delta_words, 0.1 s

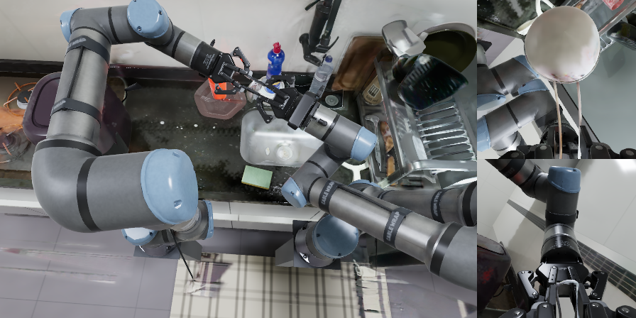R 38 549 450, -84 -7 53, 48 -55 69, 23. L 39 584 477, 88 30 -35, 46 -53 71, 26. Camera 1005, 0 91 41, 100 0 0

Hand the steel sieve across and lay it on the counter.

R close 18 L close 26
